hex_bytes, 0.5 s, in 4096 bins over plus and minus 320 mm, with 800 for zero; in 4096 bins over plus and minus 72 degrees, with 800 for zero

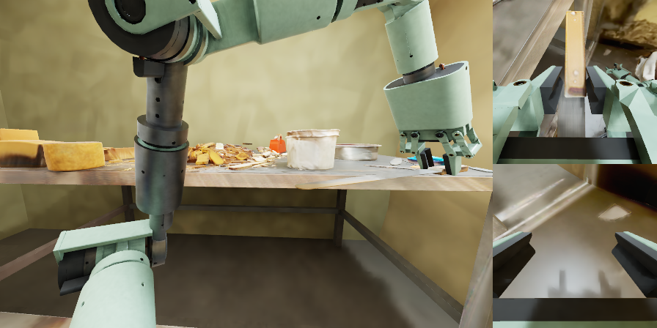R 793 750 150, 54 64 55, 69 3 -72, 75. L 397 54 340, 56 80 21, 36 0 -93, 25. Base. Head 46 10. Camera 97, 0 15 99, 100 0 0

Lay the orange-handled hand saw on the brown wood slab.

8008008008008008000007FF8297E48228097D3CC0800800800800800
